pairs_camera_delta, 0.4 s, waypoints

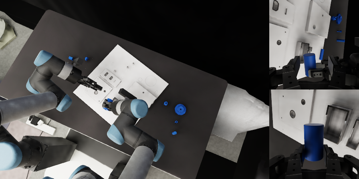R -138 93 1061, -56 6 83, 73 52 45, 30. L -189 -8 1032, 75 45 48, 53 2 -85, 48. Camera 1130, 0 -24 -97

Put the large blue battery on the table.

R: position x=-15 y=-48 z=-20 rotation rx=+14.2 ry=-15.9 rz=+4.1 grip=-30 | L: grip=-1
